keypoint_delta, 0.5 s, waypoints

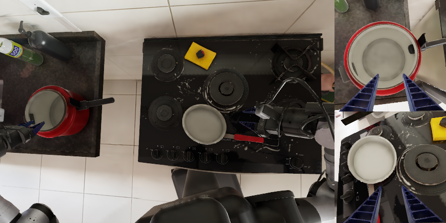R 173 806 33, -75 65 14, 35 20 92, 43. L -610 688 11, 14 85 50, 99 -11 -7, 50. Camera 896, -15 99 7, 99 15 0

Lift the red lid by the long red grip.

R504509481503498480489500474 L514492514468525474476511467
